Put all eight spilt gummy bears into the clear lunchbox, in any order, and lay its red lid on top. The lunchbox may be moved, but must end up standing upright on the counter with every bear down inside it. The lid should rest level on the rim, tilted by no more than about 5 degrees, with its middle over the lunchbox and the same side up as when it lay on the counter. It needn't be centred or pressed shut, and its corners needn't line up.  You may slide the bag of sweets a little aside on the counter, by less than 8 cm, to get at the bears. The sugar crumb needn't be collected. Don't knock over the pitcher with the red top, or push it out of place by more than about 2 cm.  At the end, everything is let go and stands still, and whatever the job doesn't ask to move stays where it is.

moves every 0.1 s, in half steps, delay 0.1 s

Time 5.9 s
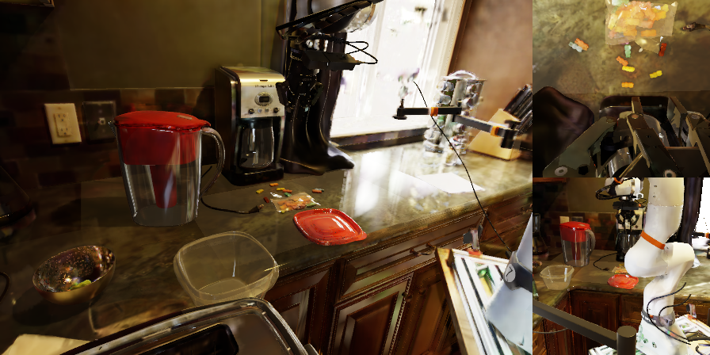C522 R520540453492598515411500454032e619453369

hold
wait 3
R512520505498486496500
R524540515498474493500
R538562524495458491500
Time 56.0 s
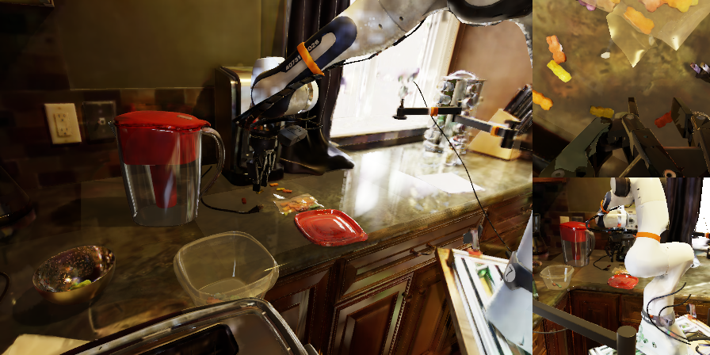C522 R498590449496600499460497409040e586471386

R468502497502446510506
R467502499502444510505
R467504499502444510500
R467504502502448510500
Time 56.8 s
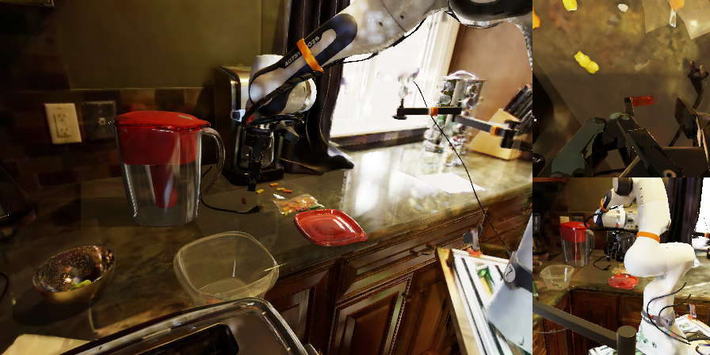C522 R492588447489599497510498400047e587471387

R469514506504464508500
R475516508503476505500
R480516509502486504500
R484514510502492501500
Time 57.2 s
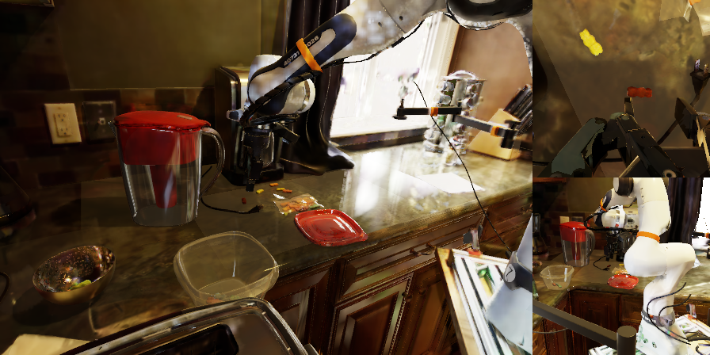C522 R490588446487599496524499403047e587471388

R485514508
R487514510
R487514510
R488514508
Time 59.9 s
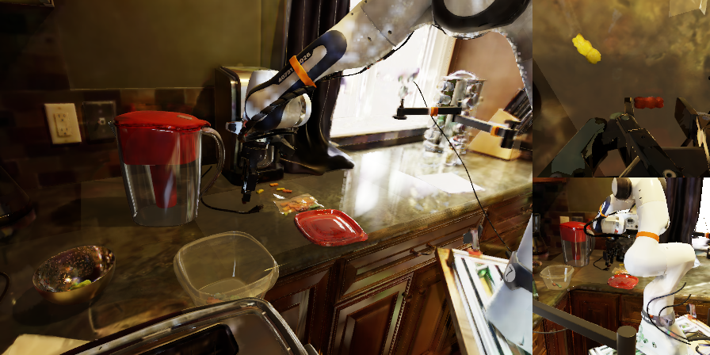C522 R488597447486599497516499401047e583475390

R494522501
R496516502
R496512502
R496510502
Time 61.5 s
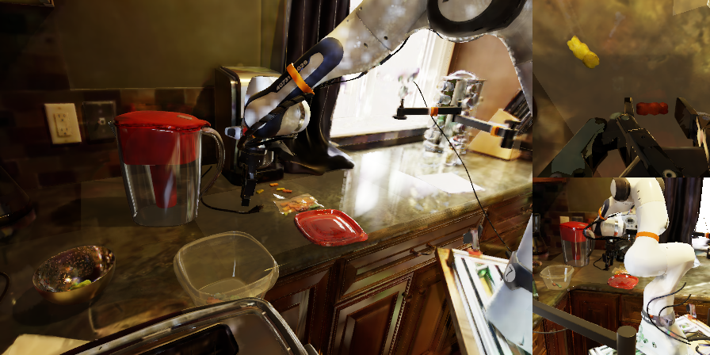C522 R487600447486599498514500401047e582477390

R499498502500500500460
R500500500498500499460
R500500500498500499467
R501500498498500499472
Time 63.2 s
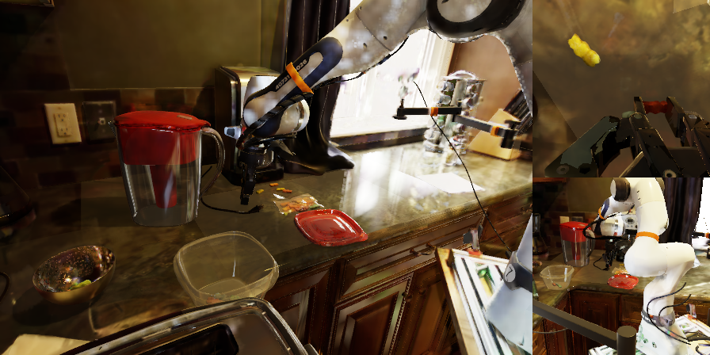C522 R487600447487599498514500401028e582477390

R525432476
R530414460
R538406445
R540410427501502498490
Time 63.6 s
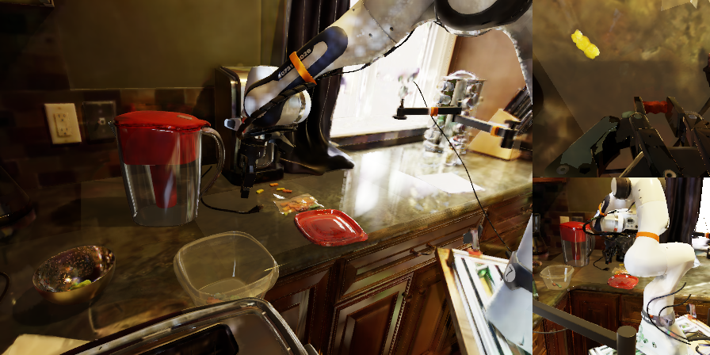C522 R487593446486599498514499401028e584473388

R540416414500504497490
R538428404501506496490
R535438402502506494490
R530448398505506494490
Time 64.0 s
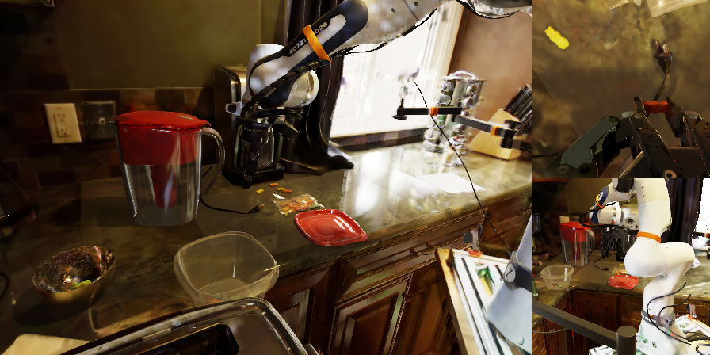C522 R489581435487599496511498401028e591467382

R528456398505508494490
R523464397505508494490
R523468397505508494490
R522470399505508494490
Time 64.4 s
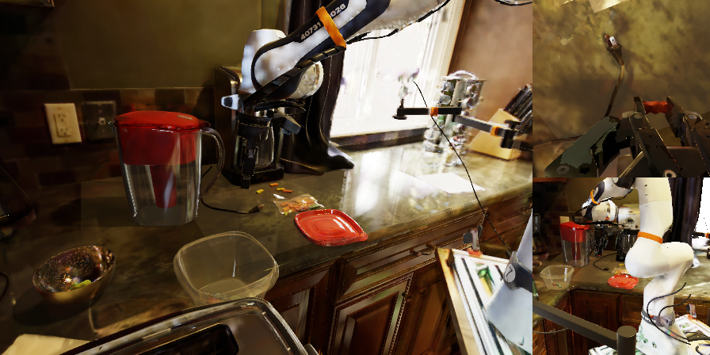C522 R489575421489599497507497400028e595462376

R521472400504508495490
R519474402504510495490
R521476403505510494490
R520478404505508494490
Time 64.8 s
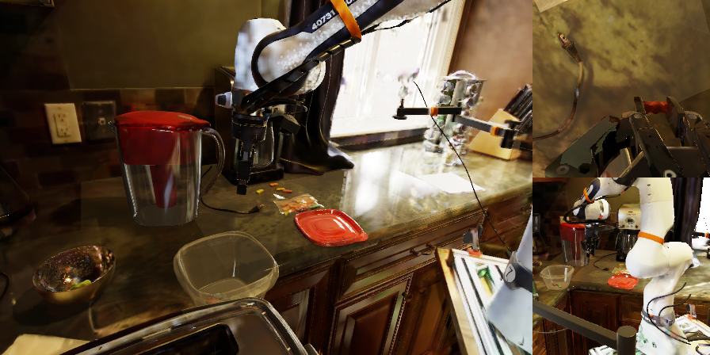C522 R488572406491600496501497400028e598460371

R518480403505508494490
R517482405507508495490
R517484405507508495490
R517486405507508495490
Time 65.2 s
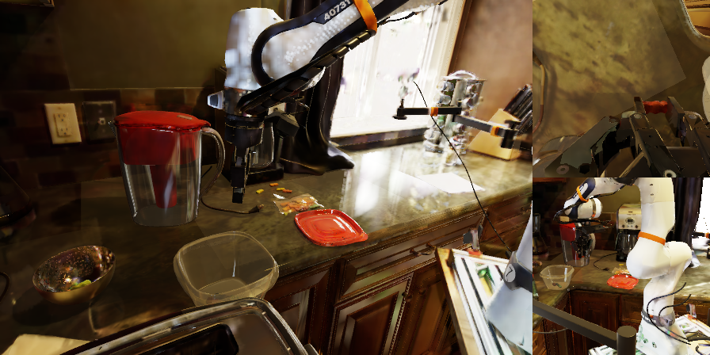C522 R487570391494600497496496400028e599459368

R517488405507508495490
R516490406507508495490
R514490408505508497490
R513494409505508497490
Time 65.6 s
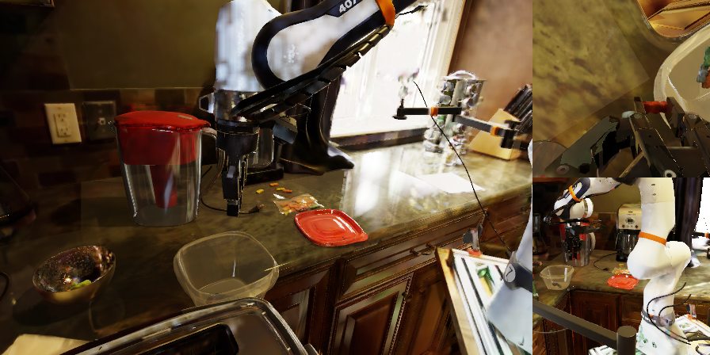C522 R487569376497600497491497400028e600458365

R512498411505508497490
R512510414507508495490
R509522417508508496490
R507548433508506496490
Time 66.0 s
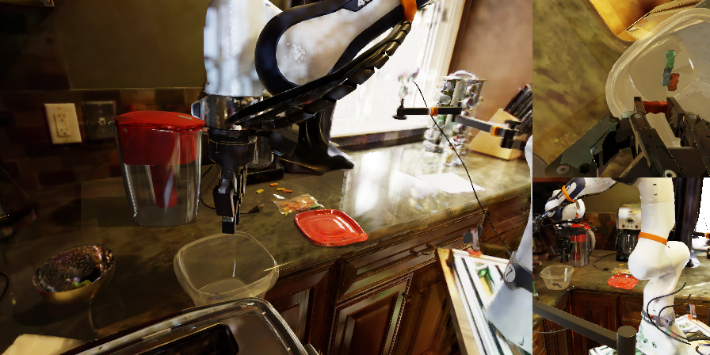C522 R487569363498600497487497401028e599458362

R505570444507504498490
R501584467
R499586486
R497576497
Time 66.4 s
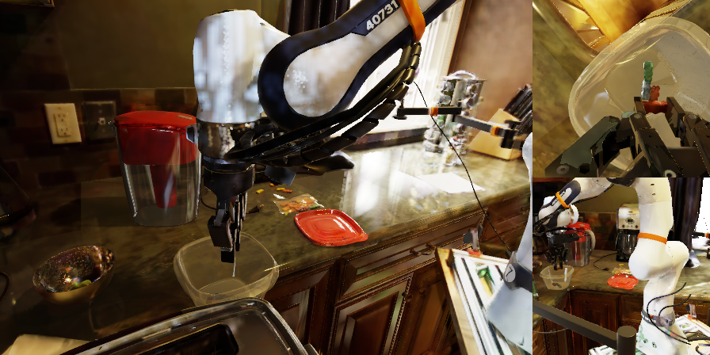C522 R488576352502600498484499401028e596460361

R499552502
R499538502503498505490
R500530503503498505490
R500528503503498505490
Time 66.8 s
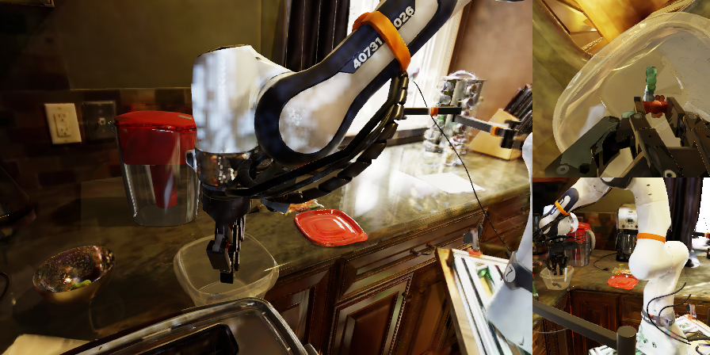C522 R487586352502600498483498401028e590463361

R502528504506498505490
R501528506506498505490
R501526506506498505490
R502526504503498505490
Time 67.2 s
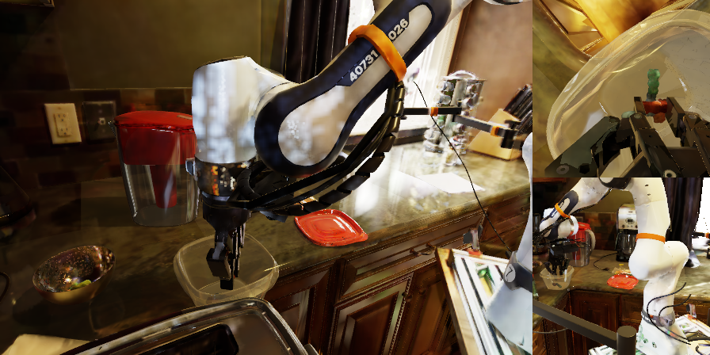C522 R487589352503600498483499401028e589464361

R502524504503498505490
R502518504503498505490
R502512504505498507514
R501508506505498507511
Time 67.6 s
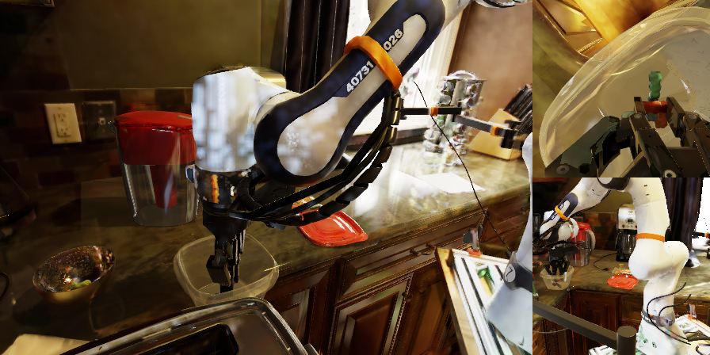C522 R487593351503600498483498401028e587465362

R502504507505498507511
R503504505503498505500
R503504505505498504500
R505502504505498504500
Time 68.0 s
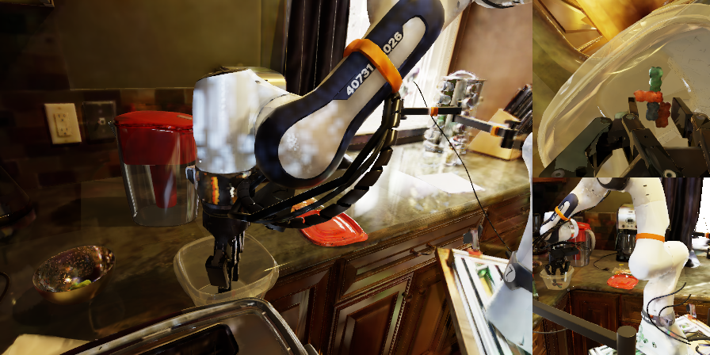C522 R487593352502600498483499401040e587465362

R505500504
R504498501
R503494500
R503492500
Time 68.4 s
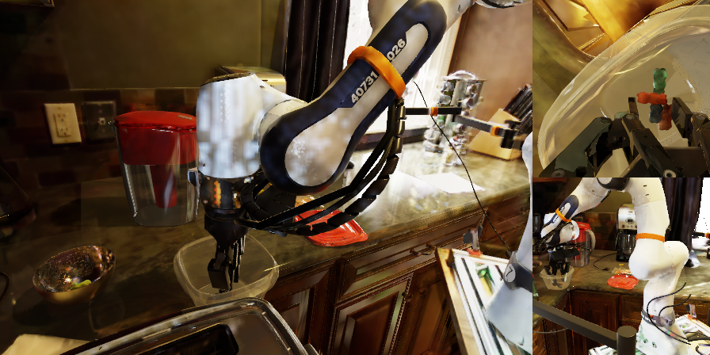C522 R487594352500600500484500401040e587465361

R503492500
R503494500
R503498500
hold
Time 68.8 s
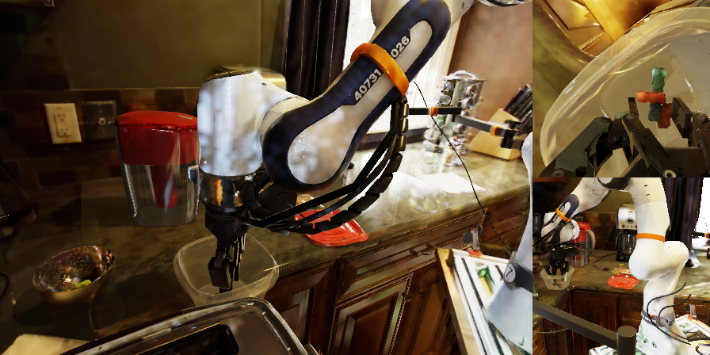C522 R487593352500600500484500401040e588464361

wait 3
R500486500
R500472500
R500444500
R503418500
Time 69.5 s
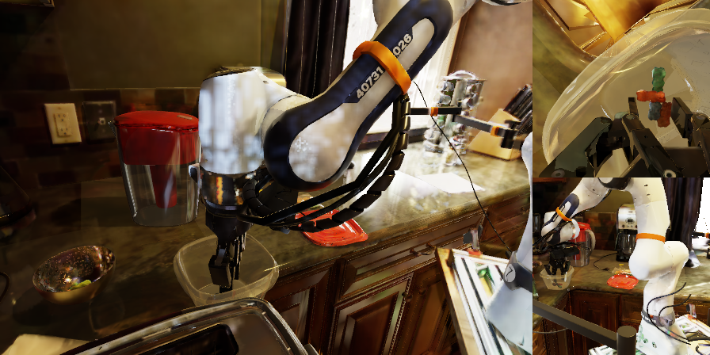C522 R487592352499600500484500401040e589463361

R505400504
R505392507
R511402525497502497500
R515414541496504499500
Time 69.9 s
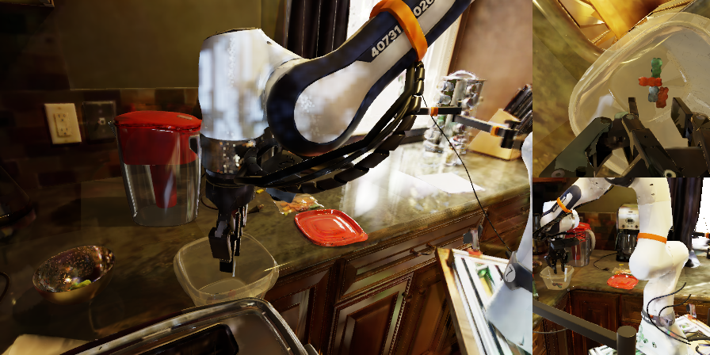C522 R487579354499600503483502401040e595460360

R521438562496506499500
R525458576496504499500
R532478584494504501500
R535492586493504499500
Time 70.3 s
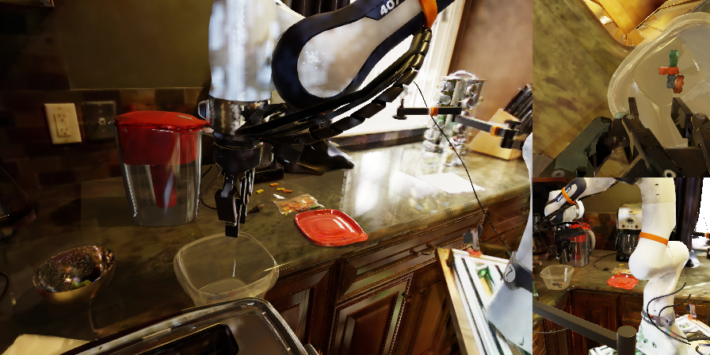C522 R489569362498600504479503402040e601457361

R535498586494504501500
R533500585494504501500
R530502582495504503500
R527502583495504506500
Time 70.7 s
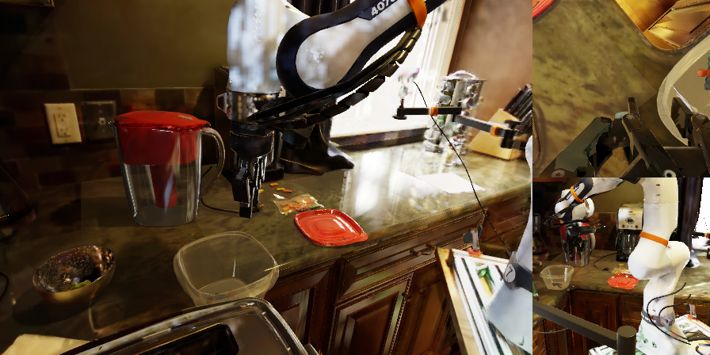C522 R495569378499600504474504403040e606456363

R525502583495504506500
R523502584495504506500
R523504584495504506500
R522504586496504507500
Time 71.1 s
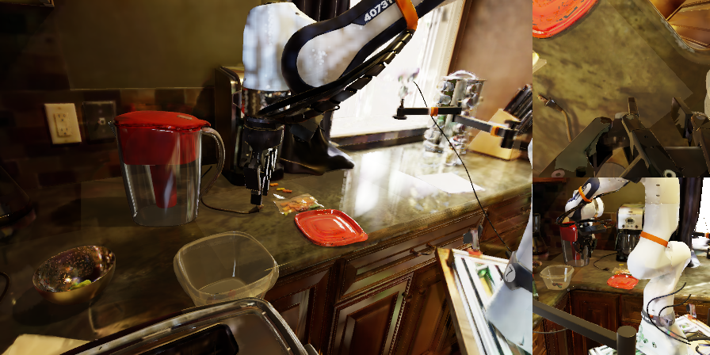C522 R499569392498600505470504405040e608455365

R522506586496504507500
R521506585496504507500
R521508585496504507500
R519508586496504507500
